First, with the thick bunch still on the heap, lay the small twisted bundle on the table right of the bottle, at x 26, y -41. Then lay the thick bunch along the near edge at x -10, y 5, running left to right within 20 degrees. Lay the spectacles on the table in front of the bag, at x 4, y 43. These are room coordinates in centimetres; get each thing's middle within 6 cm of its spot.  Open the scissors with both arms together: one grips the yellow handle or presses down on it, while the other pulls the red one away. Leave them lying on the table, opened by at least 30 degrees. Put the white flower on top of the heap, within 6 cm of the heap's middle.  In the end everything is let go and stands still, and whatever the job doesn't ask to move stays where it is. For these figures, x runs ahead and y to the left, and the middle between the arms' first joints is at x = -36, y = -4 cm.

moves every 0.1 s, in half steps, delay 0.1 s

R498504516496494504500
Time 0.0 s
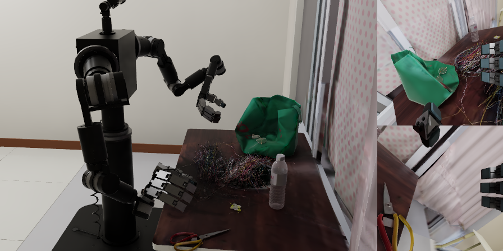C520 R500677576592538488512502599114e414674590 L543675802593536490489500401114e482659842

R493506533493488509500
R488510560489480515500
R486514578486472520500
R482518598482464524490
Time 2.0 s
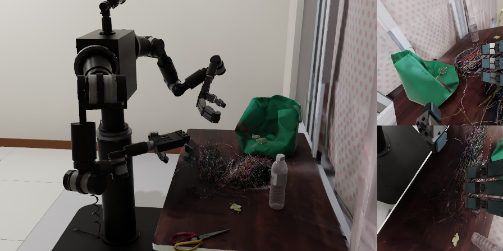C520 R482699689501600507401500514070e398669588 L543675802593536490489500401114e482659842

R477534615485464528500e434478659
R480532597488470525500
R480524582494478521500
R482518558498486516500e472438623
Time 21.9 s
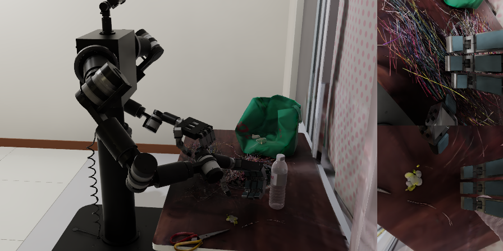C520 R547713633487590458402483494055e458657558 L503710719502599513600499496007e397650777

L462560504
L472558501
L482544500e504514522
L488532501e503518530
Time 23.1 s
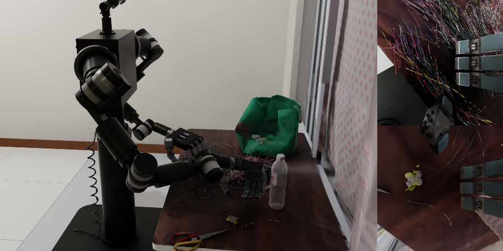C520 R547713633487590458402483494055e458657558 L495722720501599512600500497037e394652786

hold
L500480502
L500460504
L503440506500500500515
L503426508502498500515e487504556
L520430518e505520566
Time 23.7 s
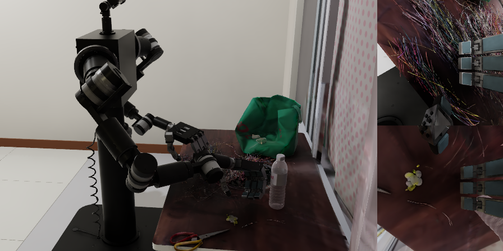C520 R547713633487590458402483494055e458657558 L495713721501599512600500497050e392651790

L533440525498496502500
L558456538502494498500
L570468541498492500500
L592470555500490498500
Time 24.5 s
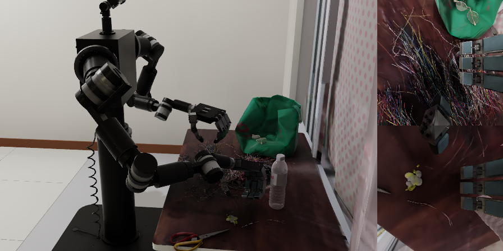C520 R547713633487590458402483494055e458657558 L526695740498599510599501510051e423669821

L617480567506484495500
L617488565508482495517
L619492566509480493517
L617496563511480491514
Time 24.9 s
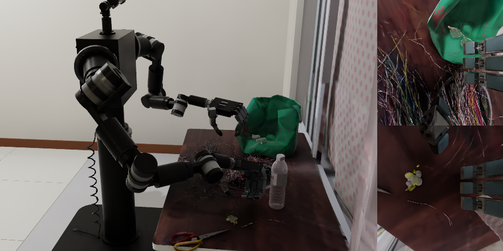C520 R547713633487590458402483494055e458657558 L553691755500599515597496525069e444672825

L617500563511480491509
L600498554509484491512
L583498546509486493510
L557498530506490495500
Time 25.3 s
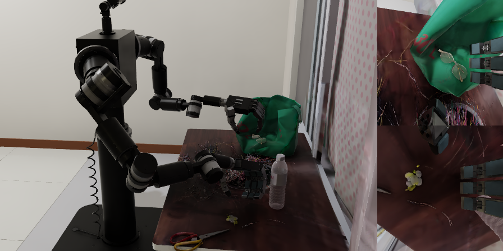C520 R547713633487590458402483494055e458657558 L572692766504597522593489535086e454672820

L538498518504494498500
L517500506
L504498502
hold
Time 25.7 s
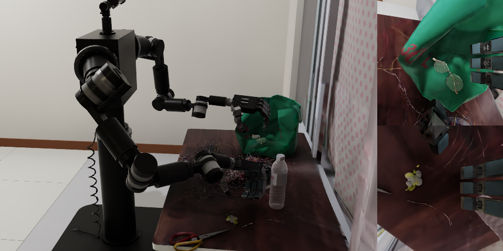C520 R547713633487590458402483494055e458657558 L579691770504597525591486538086e458672817

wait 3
L503510512506494503500
L506518521511490505500
L507526529515488507506
L507534533519486510506
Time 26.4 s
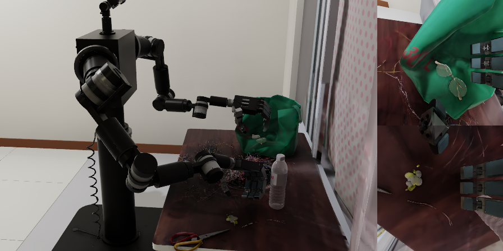C520 R547713633487590458402483494055e458657558 L580695774500595532589486543091e459672815

L508540521513490507500
L507542509504496504500
L502536504
L502528502
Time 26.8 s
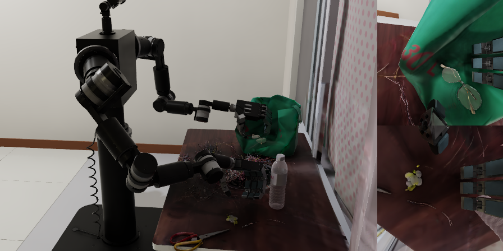C520 R547713633487590458402483494055e458657558 L581702777495592538588486546091e459672810

L502514500
L500504500
hold
hold
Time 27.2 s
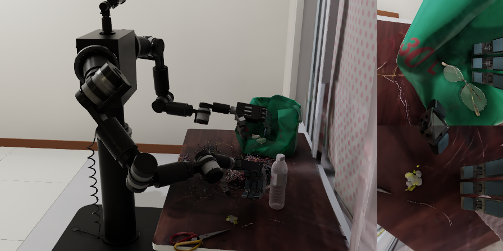C520 R547713633487590458402483494055e458657558 L582704777495592538588486545091e457673807

L492506501503496494500
L488506503507492487500
L486510499507494493500
L488514503513498489500
L488514501512500483500
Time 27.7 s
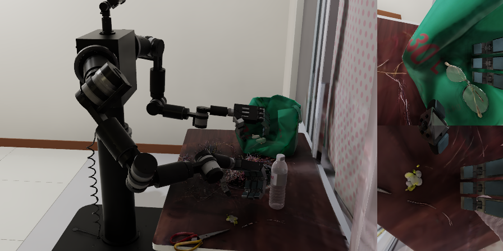C520 R547713633487590458402483494055e458657558 L580706776499592539585480550091e452673800

L491512509520500480506
L490512503516500480506
L488506497511500485500
L485502491507500489500
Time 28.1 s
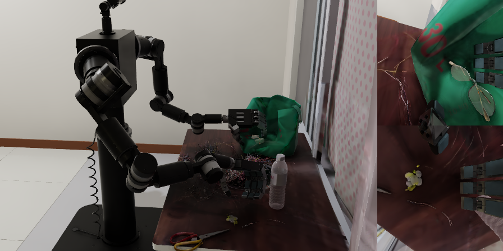C520 R547713633487590458402483494055e458657558 L577709777511587548581464547096e455673815

L492502485505500491489
L500502484505500491489
L504500483505500489496
L504500483507500489492
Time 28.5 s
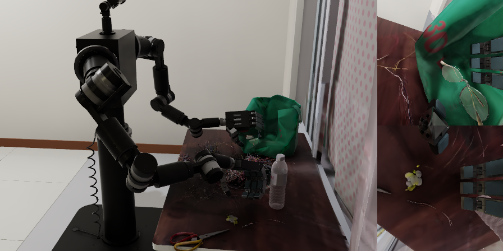C520 R547713633487590458402483494055e458657558 L576709774516585551578458546080e456672815

L503498490505500493500
L502498498
hold
hold
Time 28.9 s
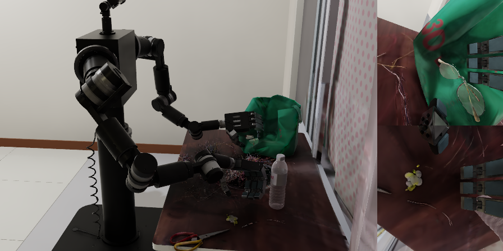C520 R547713633487590458402483494055e458657558 L576709772519582553576453545077e458672813

hold
L503500494502494496492
L505500489505488491492
L505498485507494487495
L505498485509500485493
L505500491515506486490
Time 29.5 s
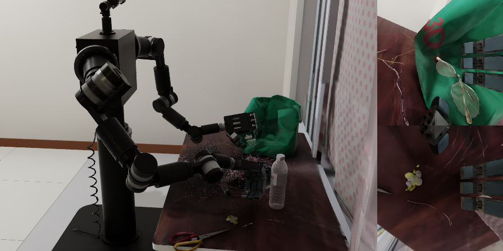C520 R547713633487590458402483494055e458657558 L577710770524578558570445545062e460672808

L507498493517512488487
L508500497515510490500
L508500497513508493500
L504502500508504497495
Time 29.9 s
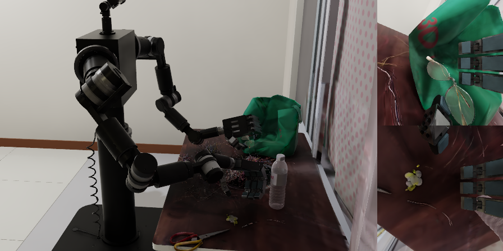C520 R547713633487590458402483494055e458657558 L578710768533570563569436534048e463671809

L500502502504500500494
L498504500500500500496
L500504500500500500494
L500504502500500500496
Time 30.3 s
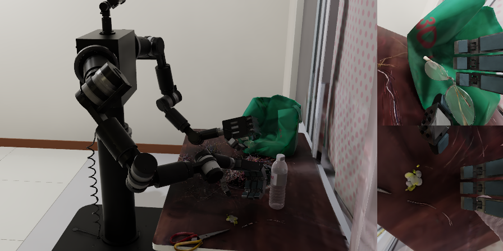C520 R547713633487590458402483494055e458657558 L578710768534569564569436533035e464671809

L500504502500500500495
hold
hold
hold
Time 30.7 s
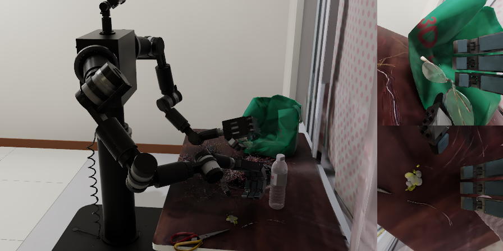C520 R547713633487590458402483494055e458657558 L578711768534569564569435533030e464671809

hold
L498500500500500500495
L498498500500500500495
L500494502
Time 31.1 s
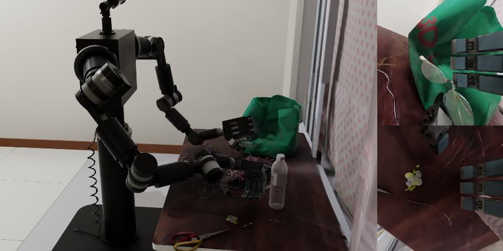C520 R547713633487590458402483494055e458657558 L578711768534569564569435533024e464671809

L500490500
L500490500
L500490500
L498494500
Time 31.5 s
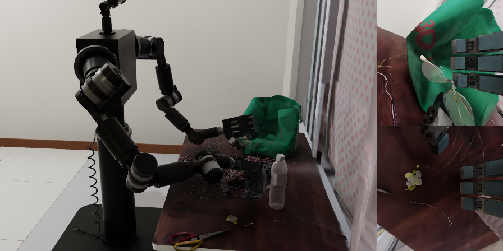C520 R547713633487590458402483494055e458657558 L579709768534569564569435533024e464671810

hold
hold
hold
hold
L500500502500500500494
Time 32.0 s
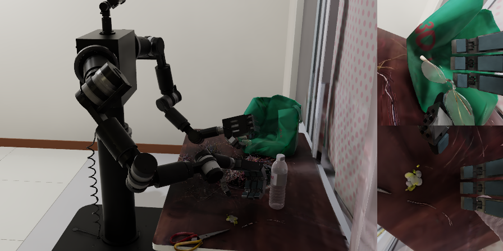C520 R547713633487590458402483494055e458657558 L578708768534569564569435533024e463671810

L500504502500500500494
L498504502500500500496
L500504502500500500494
hold
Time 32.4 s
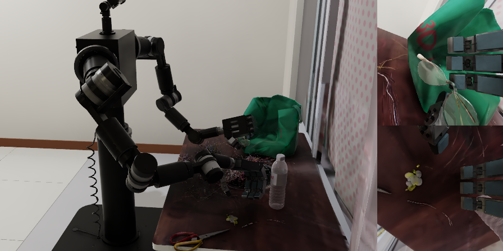C520 R547713633487590458402483494055e458657558 L578709769534569564569436533011e463671810

hold
hold
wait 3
L486500499
L474500501
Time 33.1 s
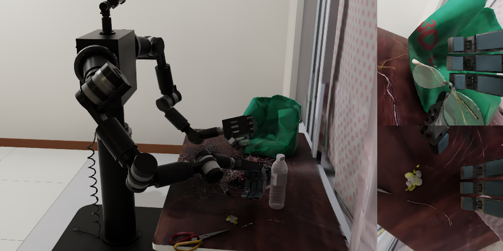C520 R547713633487590458402483494055e458657558 L578709769534569564569436533011e463671810

L460502500498500504500
L450502499497500506500
L436504500497500506500
L430504501497500506500
